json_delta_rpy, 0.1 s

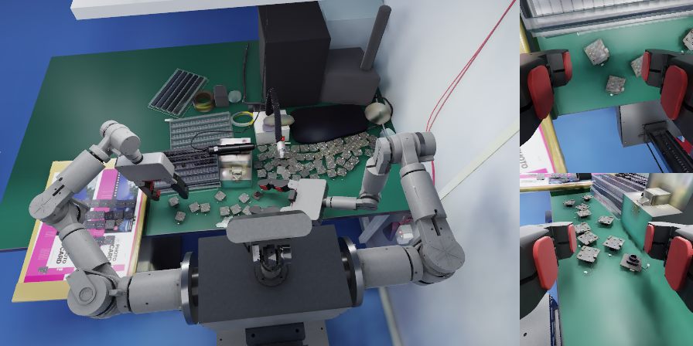R 412 3 80, 35 85 -39, 92 -38 -1, 106. L 462 367 93, -1 -14 -99, -16 -98 14, 106. Camera -160 24 1284, 50 -3 -87, -10 -99 -2

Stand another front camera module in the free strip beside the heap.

{"right": {"position": {"x": -3.5, "y": 11.3, "z": 1.4}, "rotation": {"roll": 1.9, "pitch": -0.3, "yaw": -0.8}}}
